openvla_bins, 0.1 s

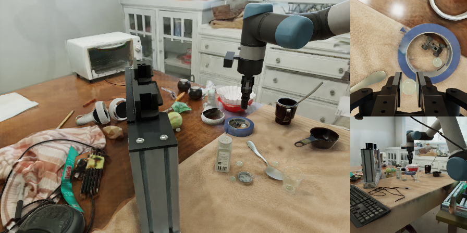R 235 -48 802, 2 86 50, 29 -48 82, 15. Camera 498, -2 -86 -51

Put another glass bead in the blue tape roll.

129 144 139 127 128 128 0
